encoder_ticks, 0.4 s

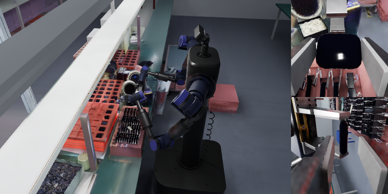R joints 103 -78 -76 -89 86 92 14, 396 -146 122, 0 97 -26, 0 -26 -97, 23. L joints 57 95 -55 -92 -49 69 32, 395 -99 120, -2 -85 -53, -100 3 -1, 44. Camera 108 1551 1277, 12 -82 -56, -99 -14 0
3220,1162,1185,1037,3023,3097,2207,23,2692,3124,1425,1004,1490,2831,2407,44

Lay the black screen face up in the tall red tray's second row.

3216,1179,1201,1036,3041,3114,2208,22,2710,3123,1425,980,1603,2809,2280,37
